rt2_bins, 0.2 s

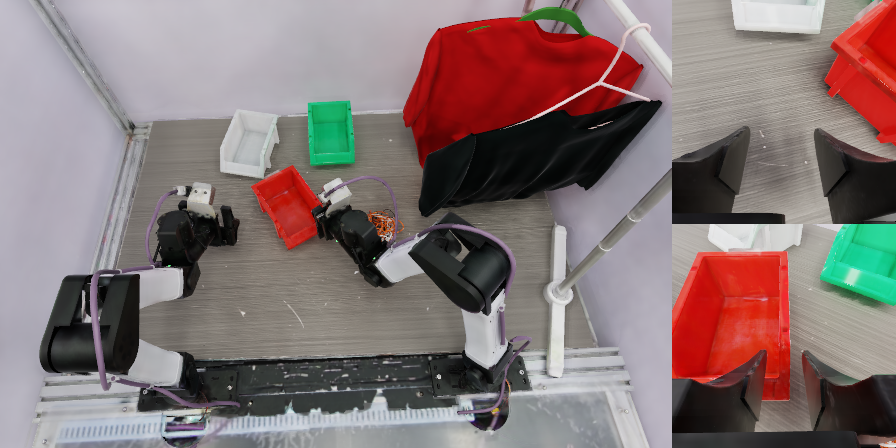R 387 13 67, 85 49 -20, 50 -86 1, 36. L 380 254 57, 89 -24 -39, -23 -97 5, 64. Camera -108 -10 902, 48 -1 -88, -5 -100 -1

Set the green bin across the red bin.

0 112 115 144 124 134 130 128 153 109 153 127 129 134 127
